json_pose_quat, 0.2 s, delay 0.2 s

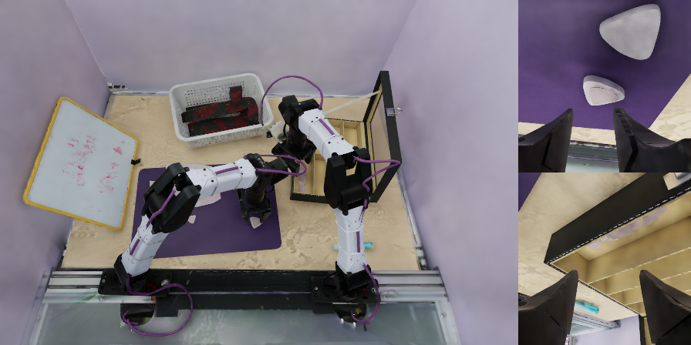R 377 -178 91, -1 -1 -100, 77 -63 0, 61. L 206 -34 37, -3 3 -100, 24 -97 -4, 38. Camera -158 -18 990, 49 -2 -87, 3 -100 4
{"right": {"position": [0.377, -0.178, 0.091], "rotation": [0.003, 0.904, 0.428, -0.008], "gripper": 0.061}, "left": {"position": [0.206, -0.034, 0.037], "rotation": [0.017, -0.992, -0.123, 0.011], "gripper": 0.038}}

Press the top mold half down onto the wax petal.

{"right": {"position": [0.360, -0.151, 0.090], "rotation": [0.002, 0.924, 0.382, -0.008], "gripper": 0.062}, "left": {"position": [0.214, 0.072, 0.070], "rotation": [0.008, -1.000, -0.025, 0.005], "gripper": 0.044}}
